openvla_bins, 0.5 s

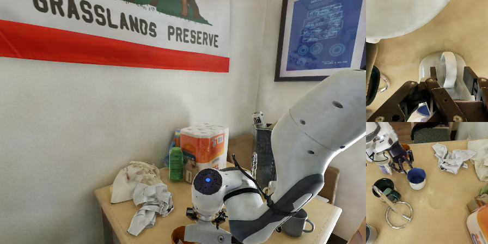R 86 383 683, 8 69 72, -99 -6 16, 41. Camera 573, 2 -98 -21

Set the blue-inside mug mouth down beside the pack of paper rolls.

128 128 128 129 129 127 1
